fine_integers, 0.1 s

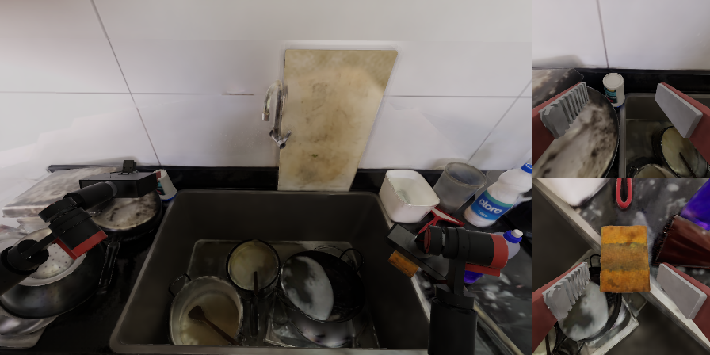R 427 -408 62, 35 -39 -85, -75 -66 -1, 69. L 611 363 198, 86 -1 -51, -1 -100 1, 69. Base. Head 0 44. Camera 105 0 671, 72 0 -69, 0 -100 0
42654,-40786,6225,25827,-11653,7362,6923,61093,36293,19762,27206,16,15396,6911,0,0,0,-2,7677

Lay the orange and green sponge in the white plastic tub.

42839,-41234,4960,25747,-11529,7511,6990,61101,36289,19779,27194,8,15411,6972,-11,-3,-6,1,7660
